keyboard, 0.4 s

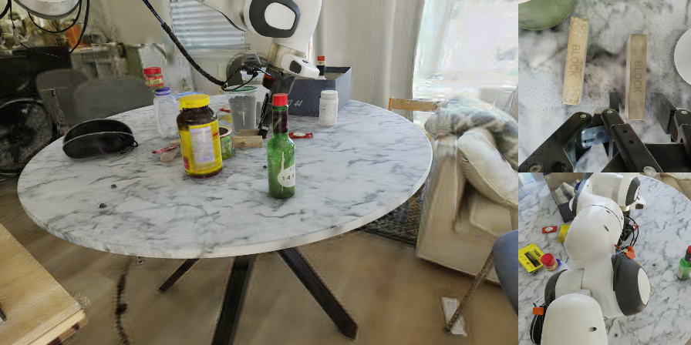R -6 261 775, -34 94 0, -2 -1 100, 40. Camera 280, -2 44 90, 100 5 0

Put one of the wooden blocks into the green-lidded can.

> x40
